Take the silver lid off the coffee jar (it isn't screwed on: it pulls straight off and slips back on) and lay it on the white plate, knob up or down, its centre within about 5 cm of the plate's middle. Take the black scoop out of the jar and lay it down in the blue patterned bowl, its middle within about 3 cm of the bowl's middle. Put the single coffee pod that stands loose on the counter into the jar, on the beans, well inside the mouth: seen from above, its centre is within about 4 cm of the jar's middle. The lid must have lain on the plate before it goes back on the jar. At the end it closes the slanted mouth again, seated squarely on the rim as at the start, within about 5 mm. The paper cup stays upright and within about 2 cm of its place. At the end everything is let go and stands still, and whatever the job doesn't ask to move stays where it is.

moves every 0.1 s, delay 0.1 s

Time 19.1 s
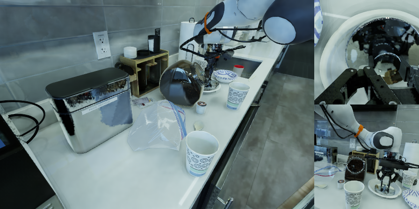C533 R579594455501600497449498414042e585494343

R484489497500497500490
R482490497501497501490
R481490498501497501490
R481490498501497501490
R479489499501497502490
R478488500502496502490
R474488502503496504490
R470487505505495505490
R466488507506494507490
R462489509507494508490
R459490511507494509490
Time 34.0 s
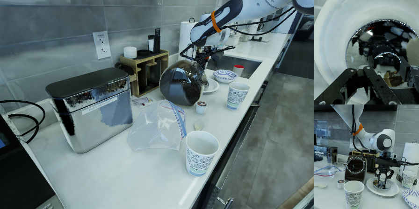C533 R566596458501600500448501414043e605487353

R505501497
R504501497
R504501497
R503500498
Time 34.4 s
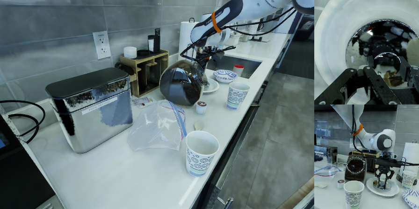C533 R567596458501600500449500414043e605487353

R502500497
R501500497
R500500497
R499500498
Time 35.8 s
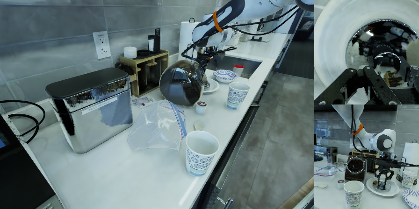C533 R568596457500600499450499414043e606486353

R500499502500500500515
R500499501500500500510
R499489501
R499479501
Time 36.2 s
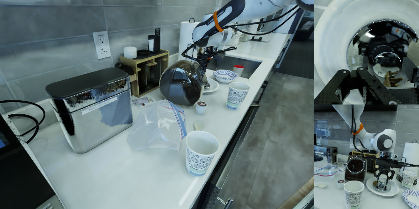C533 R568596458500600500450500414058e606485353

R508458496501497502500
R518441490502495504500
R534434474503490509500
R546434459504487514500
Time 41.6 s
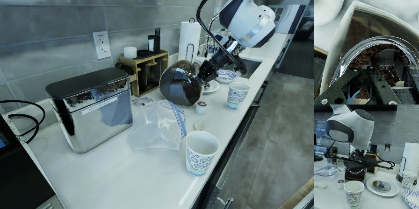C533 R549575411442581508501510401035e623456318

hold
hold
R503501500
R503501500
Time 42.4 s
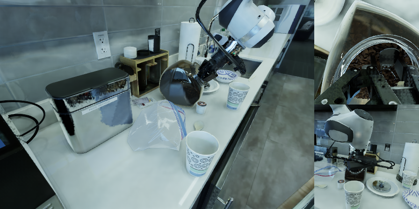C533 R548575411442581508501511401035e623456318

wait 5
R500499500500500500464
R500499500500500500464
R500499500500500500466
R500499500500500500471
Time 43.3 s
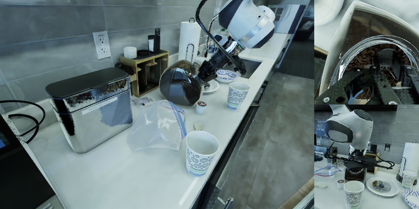C533 R549575411442581508501511401028e623456318

R500499500500500500471
R500499500500500500472
R502497500
R503494500
R507489501
R511484501
R519480502
R526478501
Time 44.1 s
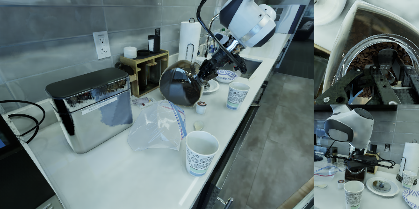C533 R550573413442581510500512401028e624455317

R536477500
R543476499
R548475499497500500490
R550475498497500500490
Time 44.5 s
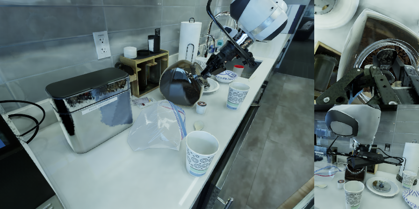C533 R561567415442581510500513401028e629454313

R549475498497499500490
R549476497
R548479500497502499490
R548482502497504499490
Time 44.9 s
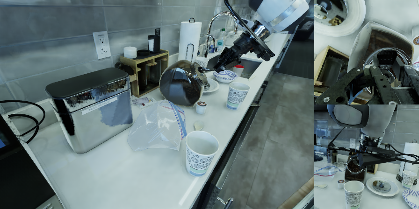C533 R575560418442581511499512401028e634452309

R549491510496514498490
R549498518496522498490
R547506526495529497490
R545510531495533496490
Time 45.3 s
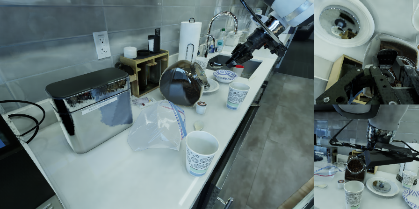C533 R590558424445581520481511402028e636452307

R541513536495534496490
R539516540495535496490
R536519545495535496490
R534520549495535495490
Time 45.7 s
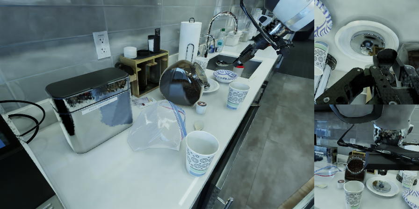C533 R602561434457584535448508415028e635453310

R529520554496535496490
R525520558496535496490
R520521559496534496490
R516521560497533496490
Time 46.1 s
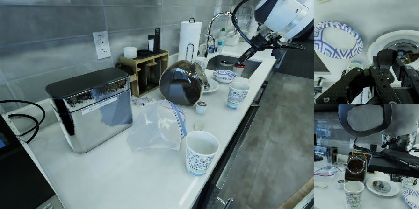C533 R610565445472586543425508435028e633455318

R514521561498532497490
R512522562498532497490
R511525559498529496490
R510528556499527496490
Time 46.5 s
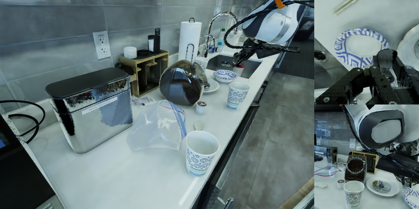C533 R614571461490588546407507465028e626461331

R507530546499521496490
R506531537500516496490
R505531528500510496490
R505531522500507496490
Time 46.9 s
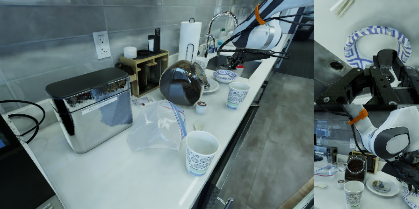C533 R615579470499589545402508481028e619468340

R504527517501505497490
R503524514501503497490
R502517512501502498490
R501512510
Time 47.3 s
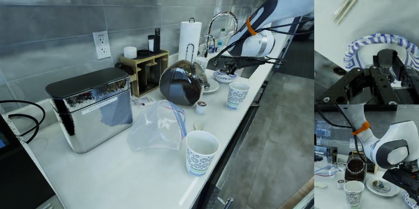C533 R617589472503590544402511485028e616473345

R500506510
R499502509
R499500509
R499500509
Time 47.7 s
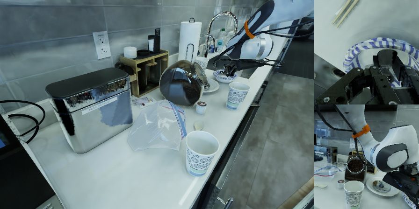C533 R617590472503589545402511485028e615474346

R499501508
R499501508
R499501507
R500501506
R500501503
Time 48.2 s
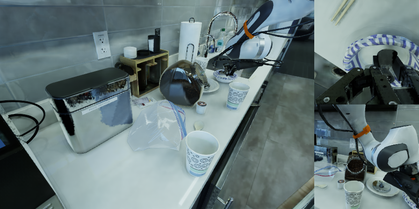C533 R616590474503589545402511486028e615475347

hold
hold
hold
hold
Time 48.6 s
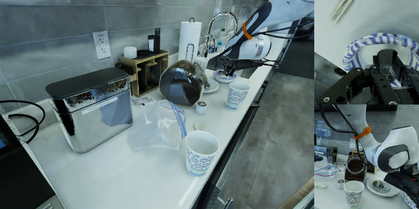C533 R617590475504589545402511486028e614475347

R500499499500500500526
R500499499500500500526
R500499499500500500526
R500499499500500500519
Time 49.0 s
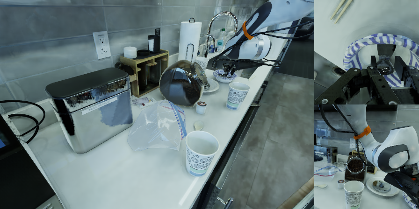C533 R617590475504589545402511486044e614475347

R500492497500500500509
R500484495
R498469484499500500500
R496455473497500500500
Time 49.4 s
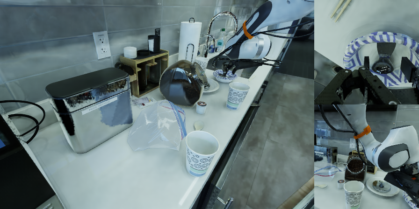C533 R617588476504588547401511487053e615473345

R489453448493500501500
R484455426489500503500
R480461408486501504500
R479465397484501505500
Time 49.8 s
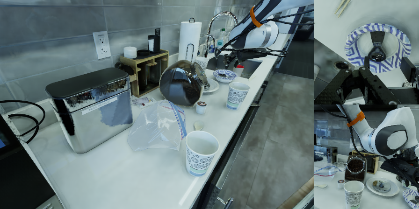C533 R612574465503590542401510487053e618465334

R477470393484501505500
R475473392485501506500
R471479393488501505500
R467483395490502505500
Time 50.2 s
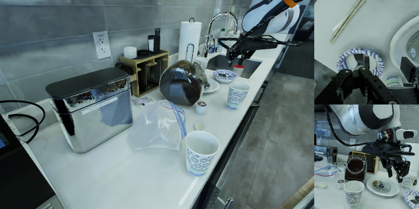C533 R604564440501595531401504489053e630455316

R461489397493502504500
R456492400495502503500
R453497404497502502500
R453501409499502501500
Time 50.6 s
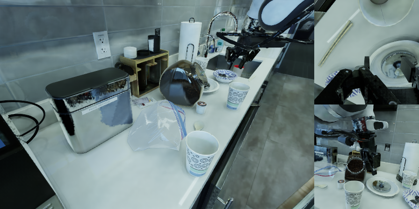C533 R589560415497596527400499492053e643452303

R454505414501503499500
R455509418503503498500
R457518432506503498500
R460526446509503498500
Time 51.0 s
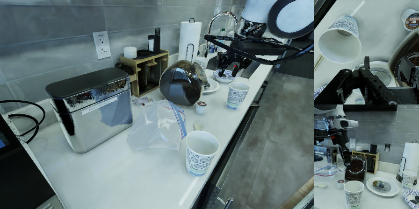C533 R571561392497596529400498495053e647451295

R463537467512502499500
R466546482514501499500
R472550495513501499500
R476551502511500499500
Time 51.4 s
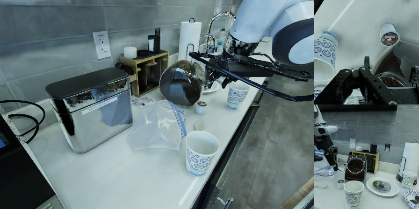C533 R559570384497590543400498496053e640451295

R483541505507500499500
R487530507505500499500
R491517507503500499500
R495509506
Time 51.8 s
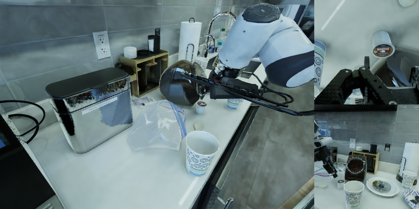C533 R554580384498587548400499498053e631452301

R498505503
R500503502
R501503501
R502504501
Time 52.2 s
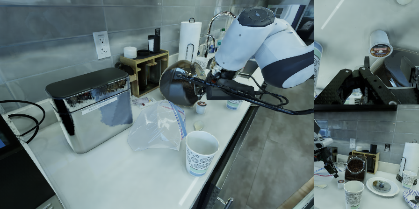C533 R553580385498587549400499498053e629452303

R502504500
R501503500
R500502499
hold
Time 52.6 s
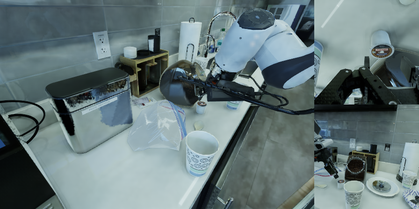C533 R554581385498587549400500497053e628452303

hold
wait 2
R500505503501500500508
R500510506501500500508
R500518510500500500507
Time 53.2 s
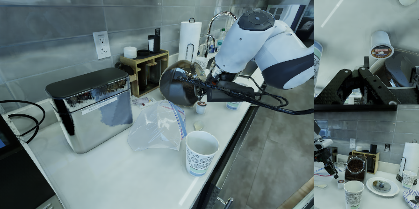C533 R554582385498586550400500496061e627452304

R499524513
R498525514
R498525514
R497521513
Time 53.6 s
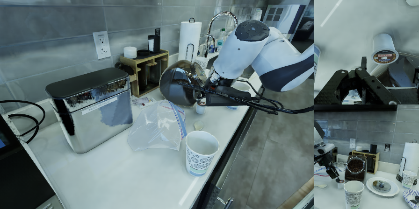C533 R554588388498586550400500496061e624454309

R497518512
R498513510
R499509509
R499504506
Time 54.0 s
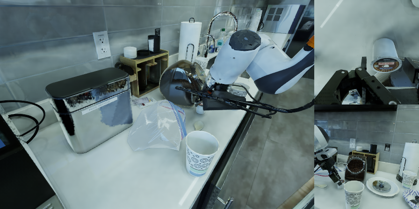C533 R554593390498587550400500496061e620455313

R500501505
R500499504
R500499503
R501499503
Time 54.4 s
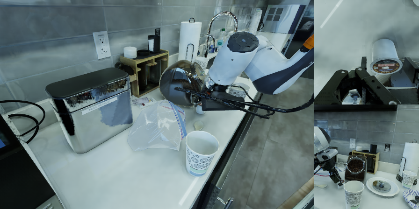C533 R553594391498587550400500497061e619456314

R501499502
hold
hold
R498500499
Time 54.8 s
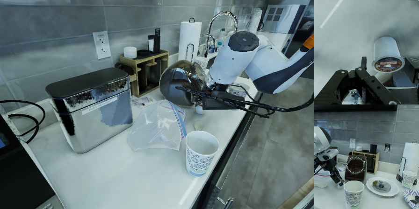C533 R554593392498587550400499497061e619456315

R498500499
hold
hold
hold
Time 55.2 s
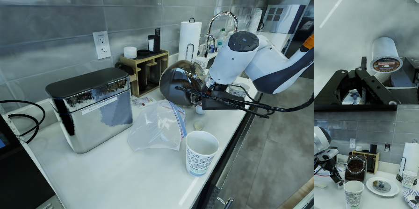C533 R553593392498587550400499496061e619456314

hold
R501500500500500500460
R501500500500500500460
R500500500500500500460
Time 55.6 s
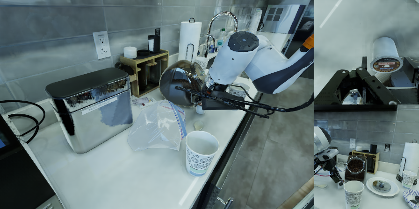C533 R553593392498587550400499497049e619456315

R500500500500500500460
R501500500500500500460
R501500500500500500460
hold
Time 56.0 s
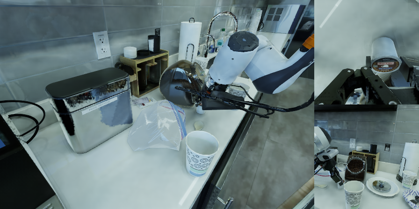C533 R553593392498587550400499497049e620455314

hold
R502496497
R503492494
R507482487
R511473480
R514463477499496499490
R517457476499493498490
R519455480498487498490
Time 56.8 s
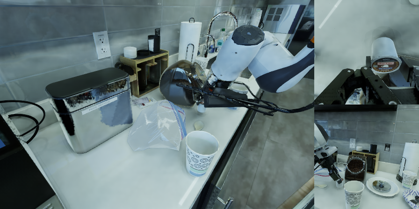C533 R554587389496587549400499494049e625454309

R520456483497484497490
R520459487495481498490
R517461489495480498490
R515463490494478499490
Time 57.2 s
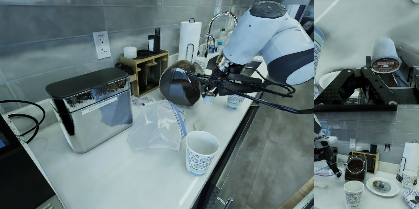C533 R558575387491589545402501478049e635451300

R513464489494477499490
R513466489494477499490
R513467488494478498490
R511474486494482498490
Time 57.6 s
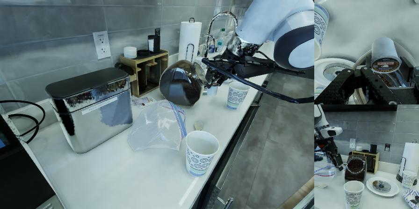C533 R560566388484591539408501460049e645451296

R509480486495486498490
R506488487496491499490
R504494488497494499490
R503498489497497499490
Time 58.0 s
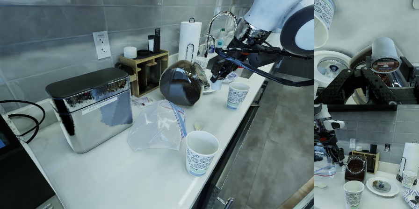C533 R562560387480592535414501449049e653452294

R503500490497498499490
R503500490497498500490
R503500491497498500490
R503499492
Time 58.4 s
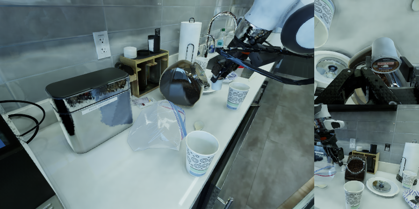C533 R562560386480592533415500448049e654453293

R502499494
R502499496
R501499498
hold
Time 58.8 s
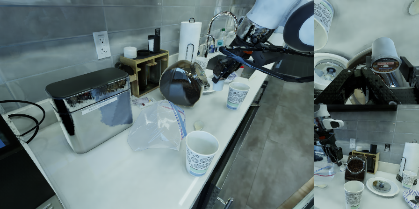C533 R562560384480593532415500447049e655453292

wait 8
Re497499501
R500501502e497499501
R501501502499499499490e496499501
R502502503498498499490e495499500
